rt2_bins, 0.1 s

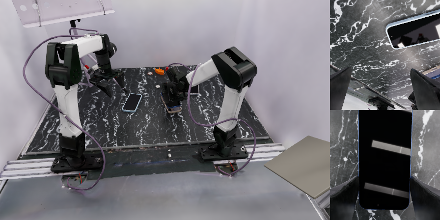R 327 -120 51, 68 16 -72, 23 -97 -1, 72. L 321 167 138, 0 0 -100, 83 -56 0, 84. Camera -503 -10 719, 75 -6 -66, -9 -100 0

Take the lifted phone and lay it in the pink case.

0 128 128 126 128 128 128 90 128 128 128 128 128 128 1
